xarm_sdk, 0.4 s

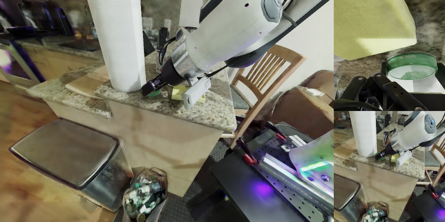R 447 434 13, 64 28 -72, -41 91 0, 71. Camera 97 570 238, 64 -38 -66, -47 -88 6
arm.set_servo_cartesian([446.6, 434.5, 12.8, -179.6, 44.3, -155.5])
arm.set_gripper_position(702)

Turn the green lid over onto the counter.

arm.set_servo_cartesian([439.6, 426.2, 47.0, -179.9, 50.9, -155.6])
arm.set_gripper_position(305)
